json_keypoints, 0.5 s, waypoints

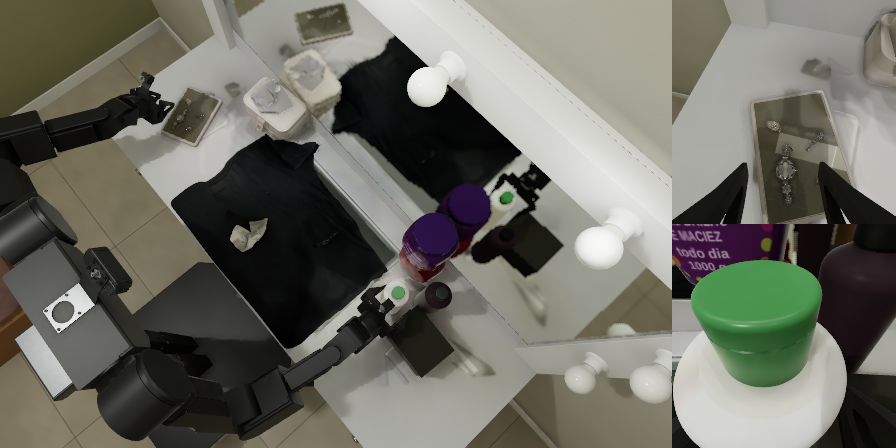R 525 -370 134, 92 -2 -39, -2 -100 1, 85. L 408 532 132, 72 19 -67, 25 -97 -1, 51. Camera 301 -384 1367, 19 22 -96, 75 -66 0
{"right": {"points": [414.2, -367.4, 180.0, 525.9, -317.3, 133.5, 524.0, -422.0, 134.1]}, "left": {"points": [322.3, 509.0, 212.6, 417.4, 497.7, 131.9, 399.3, 566.8, 132.5]}}

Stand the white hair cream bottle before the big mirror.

{"right": {"points": [419.1, -361.9, 181.5, 530.3, -343.2, 136.1, 530.1, -381.9, 136.2]}, "left": {"points": [321.3, 510.0, 211.8, 417.1, 497.6, 132.0, 399.3, 567.1, 132.2]}}
